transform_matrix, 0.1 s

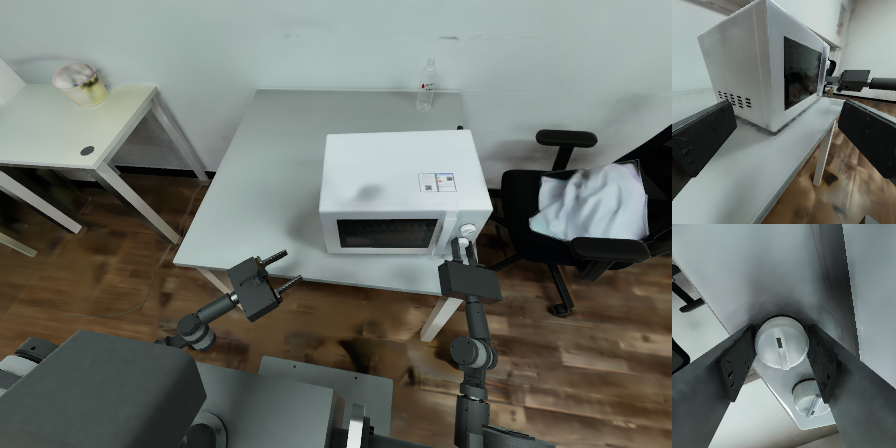R 603 -402 852, 99 12 0, -11 90 41, 39. L 457 73 874, 67 -75 0, -75 -67 0, 86. Base. Camera 129 -187 1642, 53 17 -83, 18 -98 -9
right matrix: -0.051 -0.114 0.992 0.603 0.407 0.905 0.125 -0.402 -0.912 0.410 0.000 0.852; gripper: 0.039
left matrix: -0.001 -0.746 0.665 0.457 0.001 -0.665 -0.746 0.073 1.000 0.000 0.002 0.874; gripper: 0.086
base: 0.000 0.000 0.000

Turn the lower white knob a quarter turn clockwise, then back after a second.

right matrix: 0.000 -0.125 0.992 0.603 0.015 0.992 0.125 -0.402 -1.000 0.015 0.002 0.852; gripper: 0.034
left matrix: -0.001 -0.746 0.666 0.457 0.000 -0.666 -0.746 0.073 1.000 -0.001 0.001 0.874
base: 0.000 0.000 0.001
